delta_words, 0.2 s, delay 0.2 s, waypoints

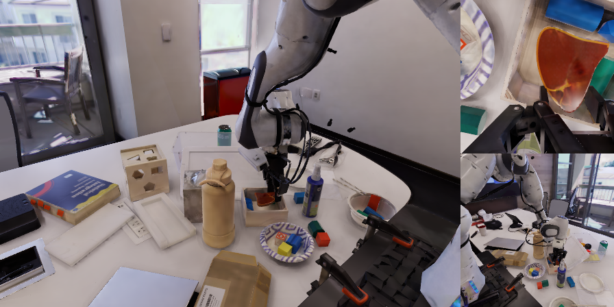R 155 566 782, 5 100 -5, -36 7 93, 44. Camera 639, 1 47 88, 100 -2 0

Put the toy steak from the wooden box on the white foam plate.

R up 39 near 5 tipnear 1 cw 2 close 10
